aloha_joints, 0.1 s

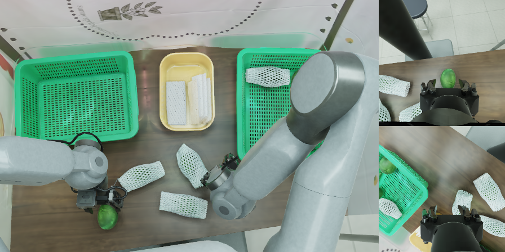R joints -126 -69 47 139 -48 -13 -48, 281 -162 123, 34 -1 -94, -54 82 -20, 65. L joints -46 -67 123 -119 8 -17 36, 205 160 95, -34 4 -94, 12 99 0, 71. Camera 134 -61 1325, 22 -3 -98, -15 -99 0
[-0.808, -1.162, 2.145, -2.069, 0.145, -0.298, 0.629, 0.79, -2.201, -1.212, 0.825, 2.432, -0.842, -0.224, -0.834, 0.72]

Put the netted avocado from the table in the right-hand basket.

[-0.808, -1.162, 2.145, -2.069, 0.145, -0.298, 0.629, 0.78, -2.250, -1.176, 0.993, 2.275, -0.597, -0.068, -0.695, 0.71]
